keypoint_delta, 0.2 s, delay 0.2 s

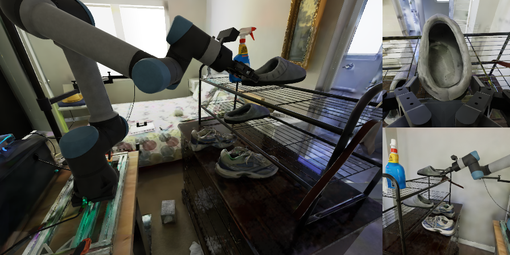R 200 84 565, 84 49 22, 25 0 -97, 79. Camera 474, -1 44 90, 100 3 0

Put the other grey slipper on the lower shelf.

R402438538538494392479495466
